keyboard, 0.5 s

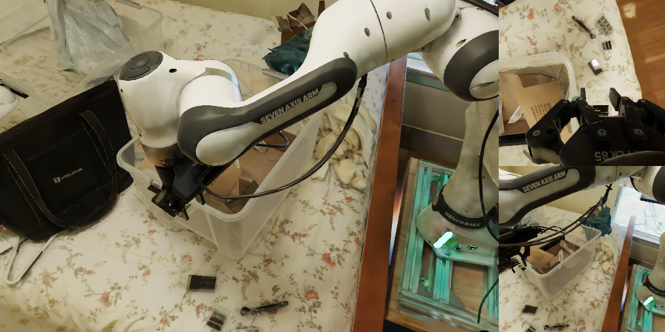R -125 663 456, 10 99 -3, -64 4 -77, 44. Camera 994, -1 76 65, 100 1 0

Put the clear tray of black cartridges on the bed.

> a12 f54 s45 q3 x40
